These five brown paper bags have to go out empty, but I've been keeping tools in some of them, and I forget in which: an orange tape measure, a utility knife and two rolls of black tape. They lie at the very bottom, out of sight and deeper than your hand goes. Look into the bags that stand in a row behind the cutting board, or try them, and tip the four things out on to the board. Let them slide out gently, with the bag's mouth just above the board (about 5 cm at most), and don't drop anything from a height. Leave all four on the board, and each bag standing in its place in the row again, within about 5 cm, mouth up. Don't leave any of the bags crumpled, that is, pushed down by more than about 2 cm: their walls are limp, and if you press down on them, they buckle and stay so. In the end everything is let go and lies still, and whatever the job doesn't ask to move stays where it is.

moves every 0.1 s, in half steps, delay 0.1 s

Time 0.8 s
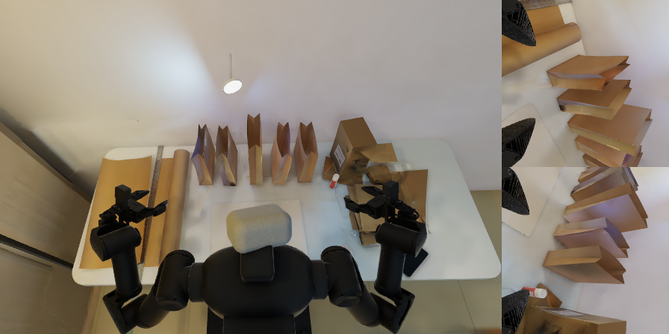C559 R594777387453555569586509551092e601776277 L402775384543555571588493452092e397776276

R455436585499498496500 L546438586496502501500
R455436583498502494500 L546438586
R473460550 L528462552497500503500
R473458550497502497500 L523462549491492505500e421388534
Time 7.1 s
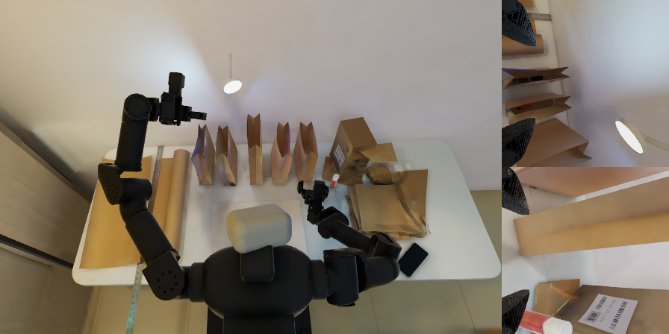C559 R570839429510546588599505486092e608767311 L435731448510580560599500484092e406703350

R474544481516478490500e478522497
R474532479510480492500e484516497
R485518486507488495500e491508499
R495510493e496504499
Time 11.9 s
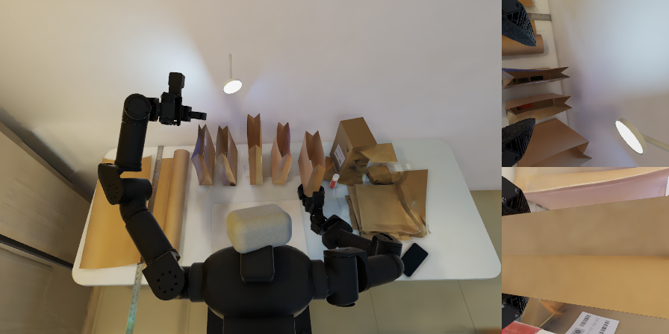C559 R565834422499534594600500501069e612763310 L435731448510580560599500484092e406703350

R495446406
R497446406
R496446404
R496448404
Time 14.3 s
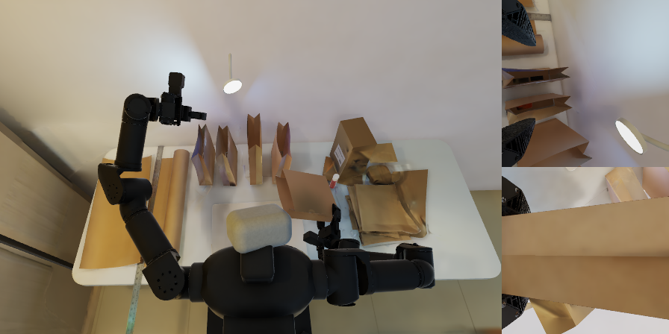C559 R582820386512518597551415510069e626745299 L435731448510580560599500484092e406703350

R522504490508494463490
R522506490508494463490
R522506490508494461490
R521506488508494461490
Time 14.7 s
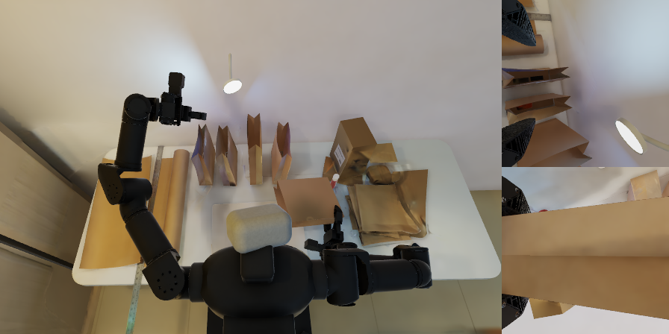C559 R586821385512509599525403506069e625747299 L435731448510580560599500484092e406703350

R521504488508494463490
R521506488508494463490e491522486
R521506488510494463490e490526482
R523508486510496463490
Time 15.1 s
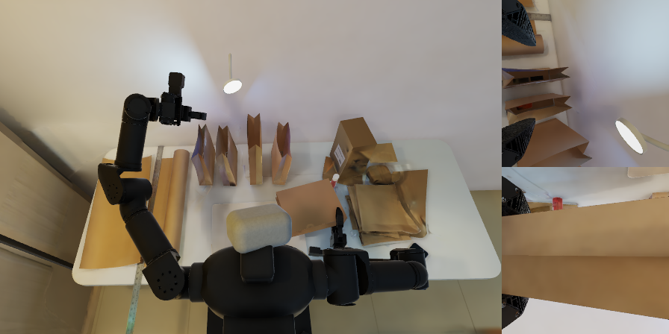C559 R591821383508499600498400499069e623751298 L435731448510580560599500484092e406703350

R514504491509498465490
R503502497510500467490
R496500499508500474490
R497502499506500481490
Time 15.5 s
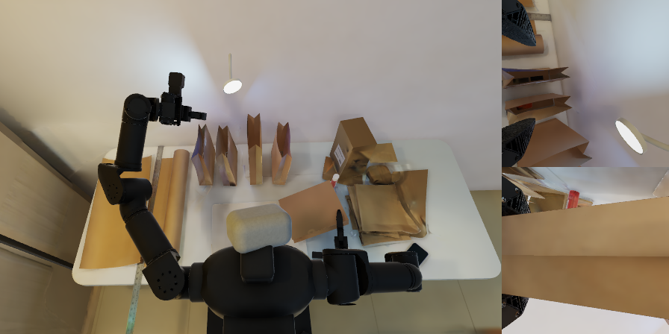C559 R593822382506491599473404493069e621756297 L435731448510580560599500484092e406703350

R500500500505498484490e490518482
R500500500503498484490e490518478
R498492494504502486490
R490484495503502490490
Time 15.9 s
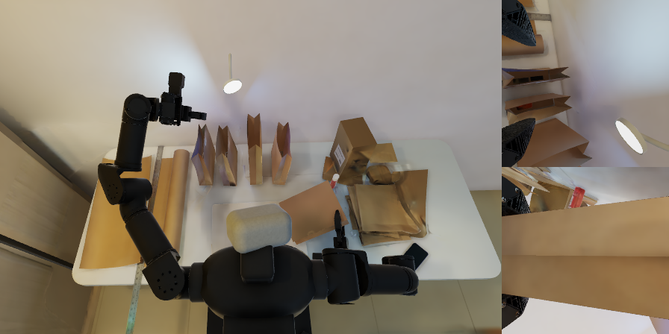C559 R593822381504487599461408489069e619760295 L435731448510580560599500484092e406703350

R484478497504500492490
R484480497503498490490
R484482497503498490490
R484482497504500492490e495508485
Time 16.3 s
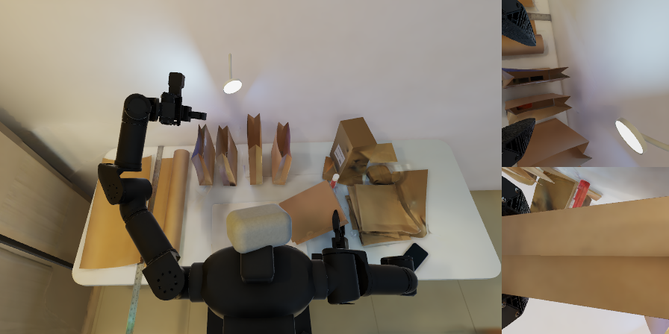C559 R591818381503484599455412487069e618760295 L435731448510580560599500484092e406703350

R484484497504500492490e495510480
R489486493502502493490
R490486495502500493490
R486486496502500493490
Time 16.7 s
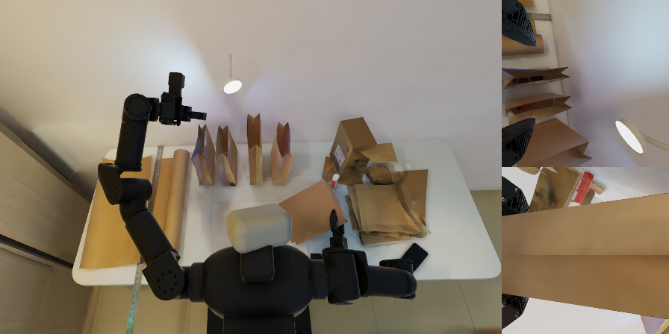C559 R588814380502482598450415486069e617762293 L435731448510580560599500484092e406703350

R497490499
R505492502
R519488506
R524482509e515480488
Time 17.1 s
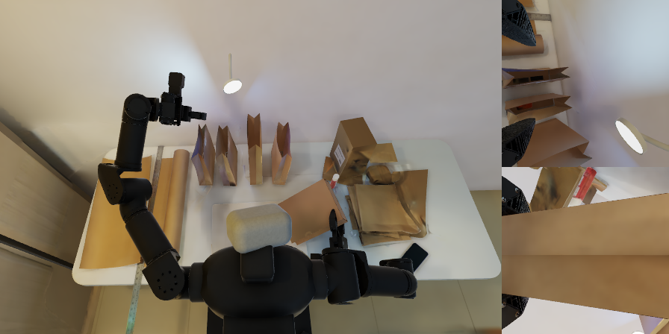C559 R588812380502481598448416485069e618761293 L435731448510580560599500484092e406703350

R531476510e519474487
R534476507
R523484505
R507496502
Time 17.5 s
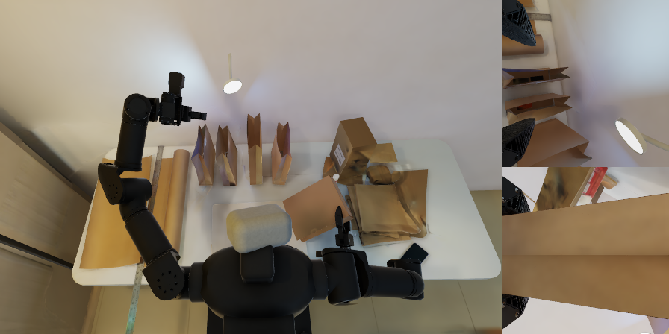C559 R594808382502481598447416485069e621756292 L435731448510580560599500484092e406703350

hold
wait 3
R498506501499500503490e498502501
R489520504496502514490e493512498
R475538507493504528490e485524494
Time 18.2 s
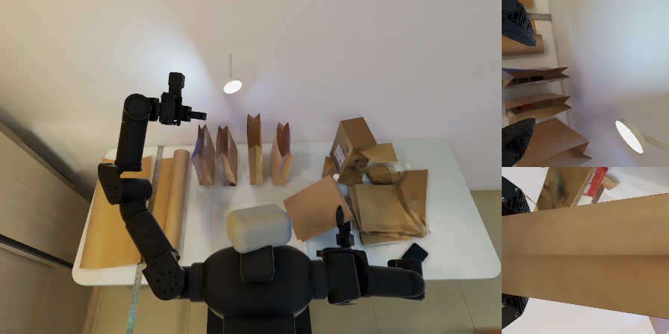C559 R593809382503482598450415486069e621756291 L435731448510580560599500484092e406703350

R460554507490506544490e477534489
R448566509487508555490e469542485
R436568510486512564490e462550481
R426568506488516574490e454554476
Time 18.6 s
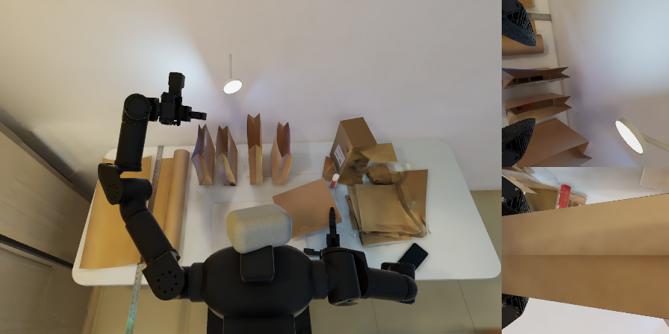C559 R584821384512493599481402496069e616764289 L435731448510580560599500484092e406703350

R418560507490518582490e447554470
R419548509493520585490e443552465
R427536508494524587490e440548461
R438524511498530587490e439542458
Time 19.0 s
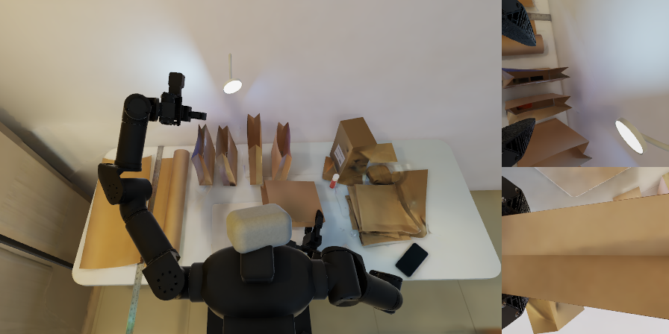C559 R566834385523512597542409502069e605774283 L435731448510580560599500484092e406703350

R453508512503534583490e434538457
R474500511506536578490e438532454
R495496510508536571490e442524454
R511494509509536563490e446518459
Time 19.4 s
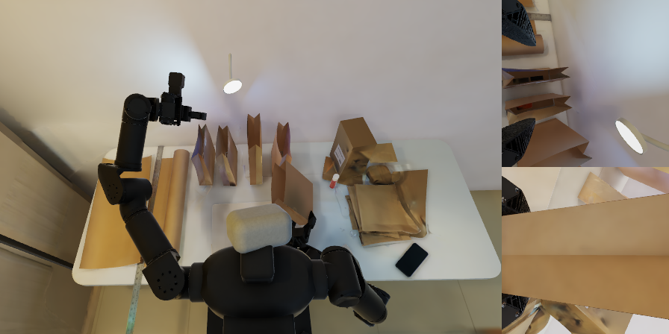C559 R556835388533527591585450484069e592782274 L435731448510580560599500484092e406703350

R524494502509534552490e452512464
R529496498508530542490e460508469
R528500497506524530490e471504478
R520500497503514516490e483502487
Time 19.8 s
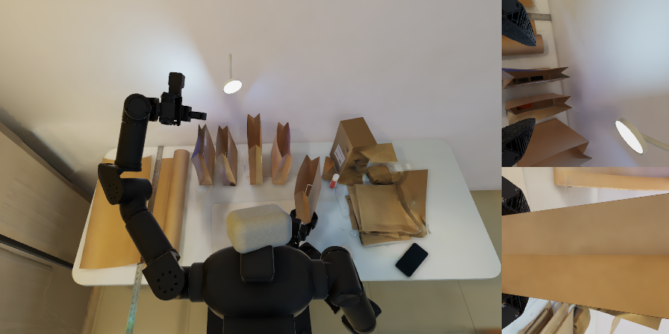C559 R560834388541534584591484462069e583784268 L435731448510580560599500484092e406703350

R509500497500506506490e494500494
hold
hold
hold
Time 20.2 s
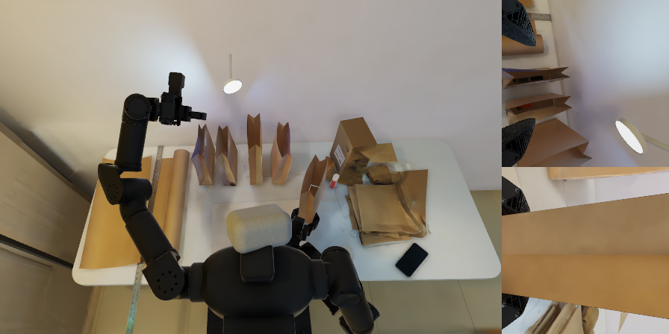C559 R562834388543536583590490458069e581785266 L435731448510580560599500484092e406703350

hold
R501504508502498499490e499502504
R499512528502494499490e498506518
R500524555501490497490e493512534
R502530584503486497490e490516552
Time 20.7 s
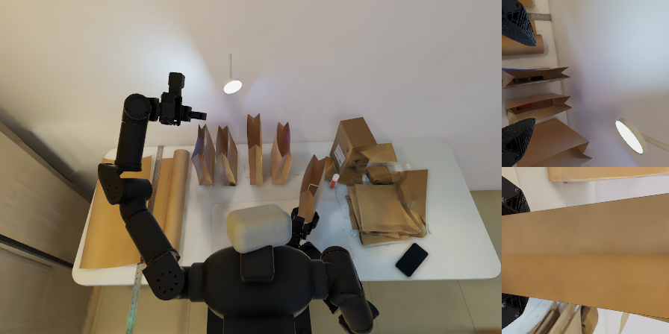C559 R561836392540536584591489461069e581785269 L435731448510580560599500484092e406703350

R506536604504482499490e489518567
R511538617504480499490e487516579
R515536624504480501490e484514588
R515532628503480501490e482508595
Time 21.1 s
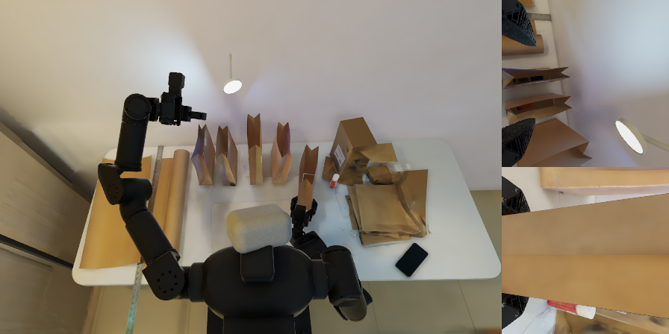C559 R561844412528534590596490474069e579788282 L435731448510580560599500484092e406703350

R518524627501480504490e483502597
R516516621502480506490e483496597
R516510609500482506490e483490593
R511504593500484506490e485486586
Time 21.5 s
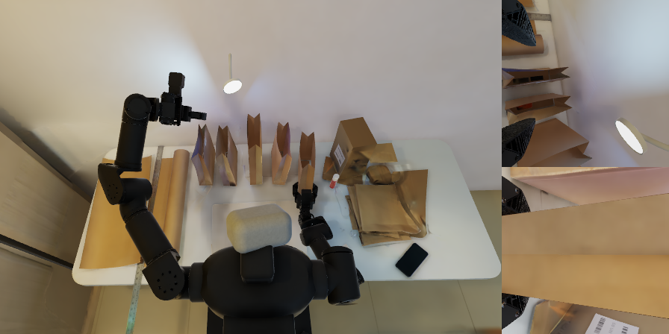C559 R563850436511534593599494490069e575789300 L435731448510580560599500484092e406703350

R508496580501486508490e486482577
R504496562501488508490e490482563
R503492546500492506490e491484548
R501494527499494503490e495490527
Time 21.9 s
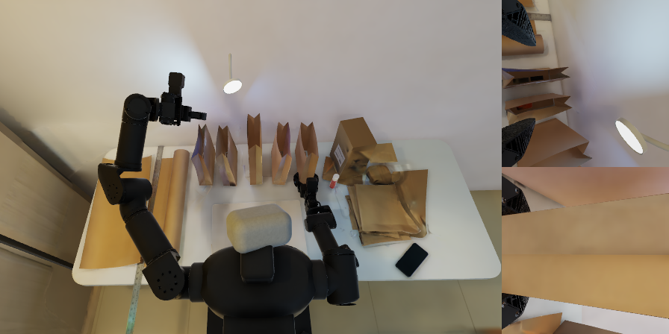C559 R563850451500534594600500500069e573786314 L435731448510580560599500484092e406703350

R500496513e498496511
R501500504
hold
hold
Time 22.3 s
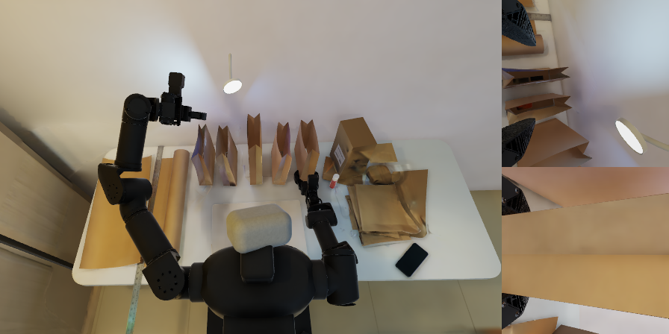C559 R564850453498535594600500502069e572785317 L435731448510580560599500484092e406703350

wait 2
R500512500
R500524500
R502532499
R500522500
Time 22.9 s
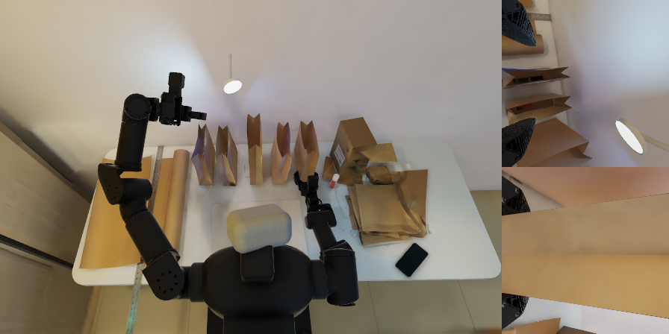C559 R564852453498534594600500502069e570784319 L435731448510580560599500484092e406703350

R500508500500500500524
R498500501500500500524
R500500500500500500522
R500500500500500500512
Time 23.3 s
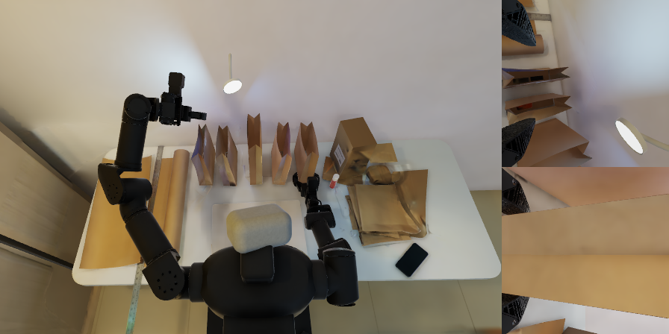C559 R564854453498535594600500502085e569783321 L435731448510580560599500484092e406703350

hold
hold
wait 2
R501476460
R502452419
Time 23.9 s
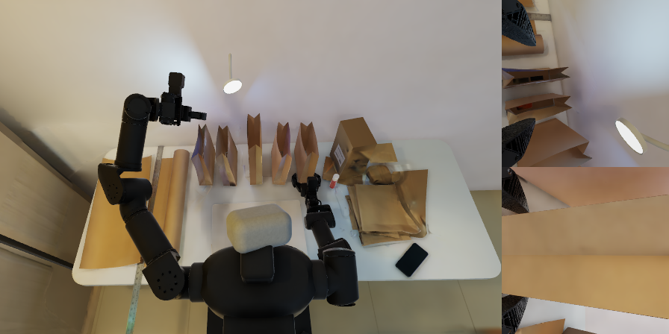C559 R564853452498535594600500502093e571784318 L435731448510580560599500484092e406703350

R501438392e597512363
R498440391e590494380
R491444395493486498500
R494446396485476499500
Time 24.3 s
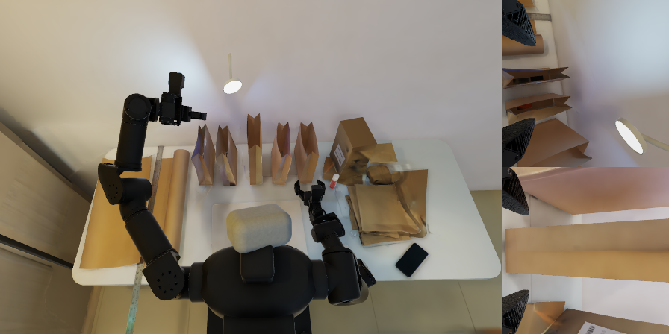C559 R564842433497536593600500503093e588785295 L435731448510580560599500484092e406703350

R507442409482472498500
R505444418480470496500
R505448422479468495500
R504448425480468492500
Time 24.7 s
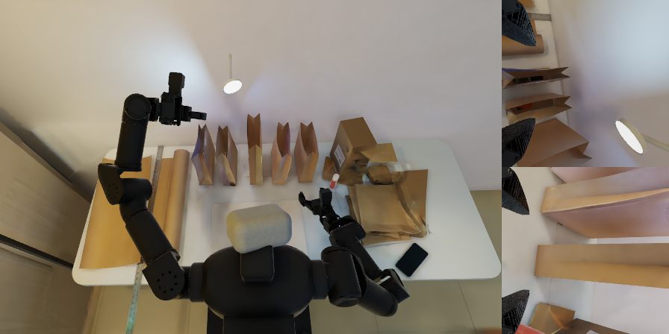C559 R564832415479549584597501523093e608772283 L435731448510580560599500484092e406703350

R506452424480468492500
R506452424480468492500
R508454425481470488500
R506454424483468487500
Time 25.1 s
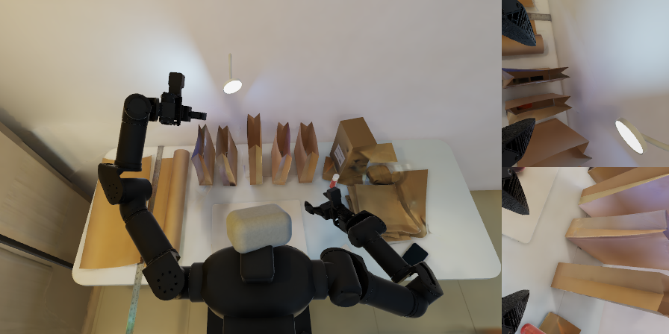C559 R565822399465562570590501544093e623752281 L435731448510580560599500484092e406703350

R503456423483468487500
R507458423482468485500
R506454426482468485500
R508450432486470484500
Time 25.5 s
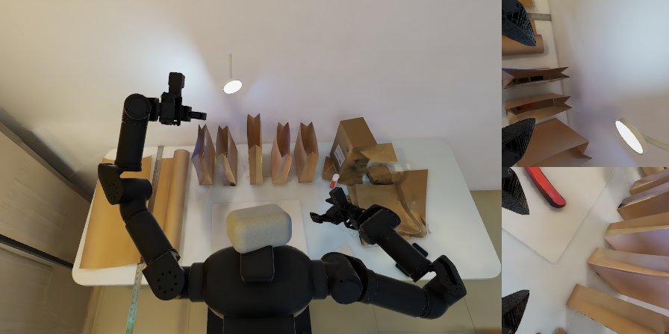C559 R566814382457575550577501564093e629736279 L435731448510580560599500484092e406703350

R506448432488470483500
R506450430488470483500
R506450430490470482500
R506452430489470481500
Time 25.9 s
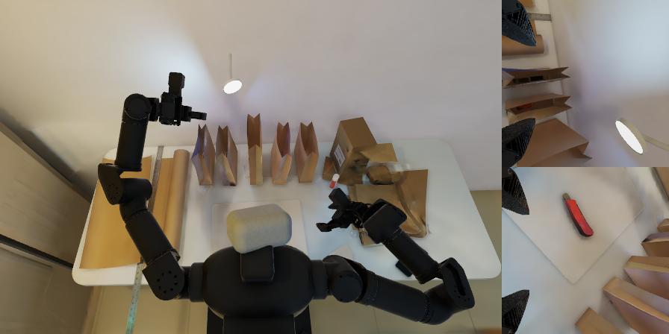C559 R568804367457585531560501580093e630732276 L435731448510580560599500484092e406703350

R503470461494482489500
R499488492501494497500
hold
hold
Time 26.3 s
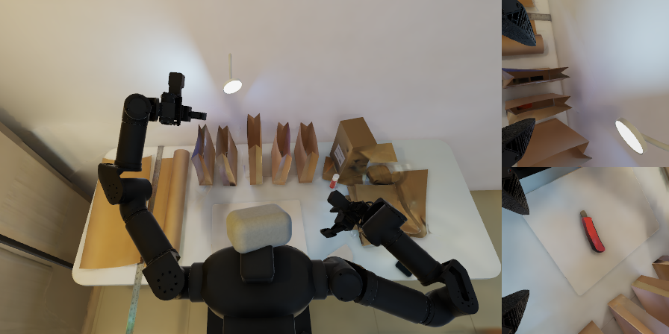C559 R568800360460588524552500586093e630730274 L435731448510580560599500484092e406703350

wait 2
L500506500e498504501
L504526501499500503500e496518501
L507556502498500505500e492538503
L512584498498500507500e487560500
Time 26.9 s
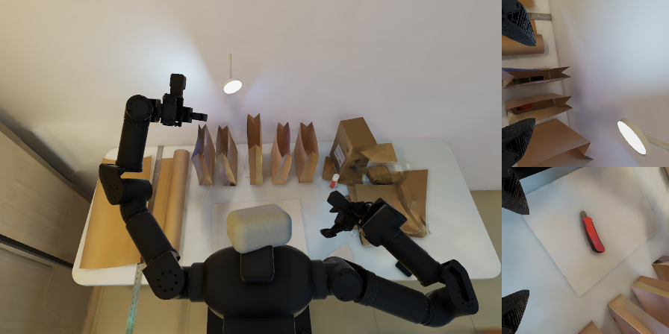C559 R568799360460588524552500586093e630730274 L436734448509580560599501484092e405706350

L518604492498500507500e482576496
L525622481496502508500e480588492
L528630471496502508500e480596484
L532634457498500507500e478602472
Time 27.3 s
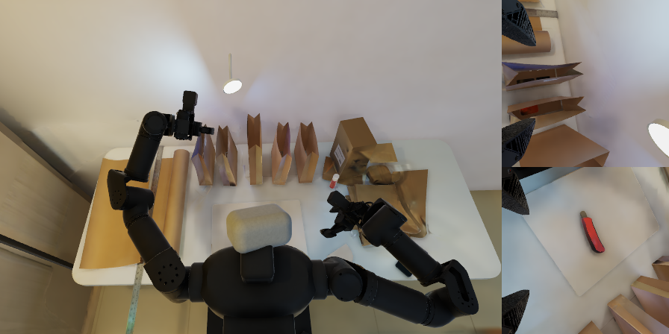C559 R568799360460588524552500586093e630730274 L440755446504581559599506484092e402720349

L533630442500500506500e474604460
L536626426e474602450
L536614415501502502500e476596443
L534600408e476588436
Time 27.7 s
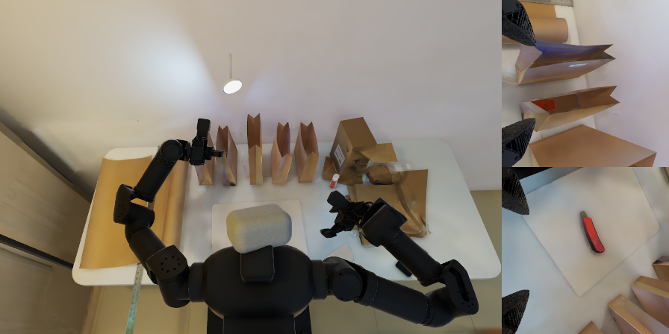C559 R568799360460588524551500586093e630730274 L446781435501581559598510485092e397740341

L534584403502500499500e478576431
L530568403e478564431
L528552404501500497500e481552433
L523538414501498496500e483540438
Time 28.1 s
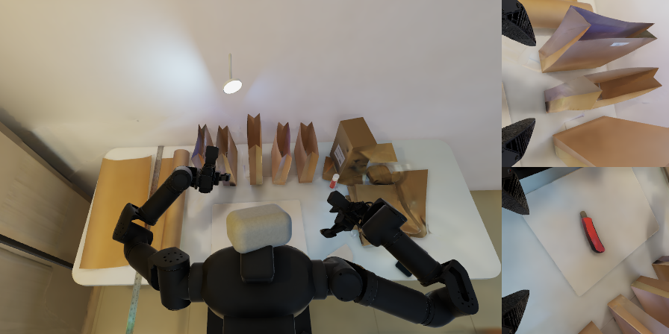C559 R568799360460588524552500586093e630730274 L453797416500580560598510486092e393755329

L518526428e486530448
L513516445501500497500e489520462
L506508468e492510475
L502504487e497504491
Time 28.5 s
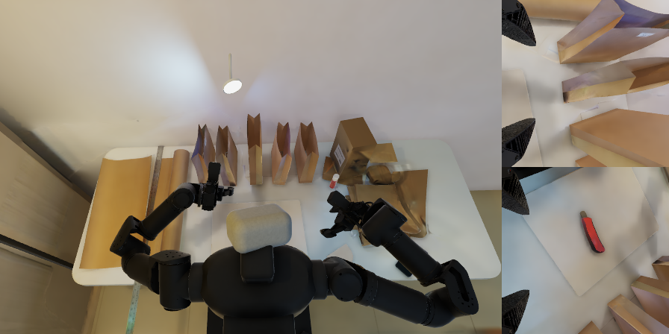C559 R568799360460588524551500586093e630730274 L456801403502580561599508486092e391761320

hold
hold
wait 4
L499504503500498500500e502502499
L498520511499492496500e506506500
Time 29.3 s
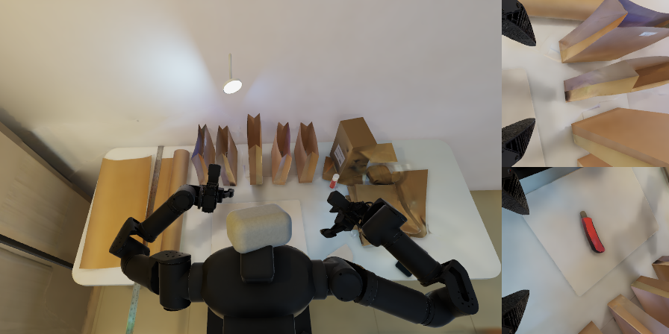C559 R568799360460588524551500586093e630730274 L456802402502579561599508487092e391761318

L498546524498484494500e511512501
L495572534497476492500e517520500
L494590538499474492500e523526498
L487604543504472492500e526530495
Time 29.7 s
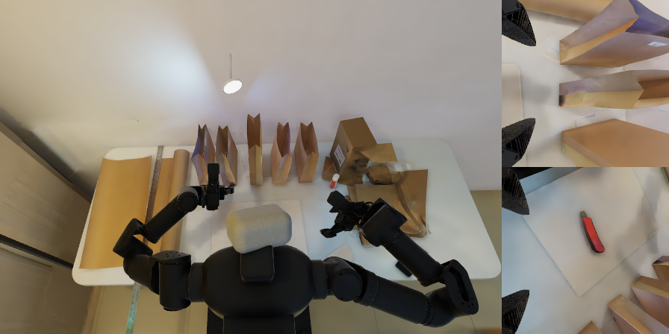C559 R568799360460588524551500586093e630730274 L455811409497578562600503501092e393764318

L485612541509472495500e530532494
L483614537513476500500e532532493
L486610534518484502500e535534492
L491598530523490505500e537534489
